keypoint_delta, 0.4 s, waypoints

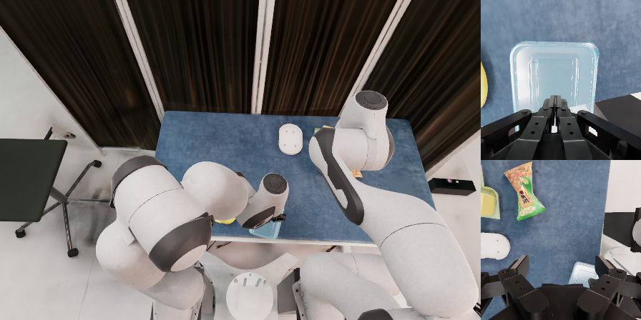R 303 842 442, 1 100 1, -2 1 -100, 85. L 112 1085 338, 2 100 -1, 96 -2 -28, 1. Camera 1160, 1 88 48, 100 -1 0

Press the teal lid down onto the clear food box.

L507504505490501503498500500
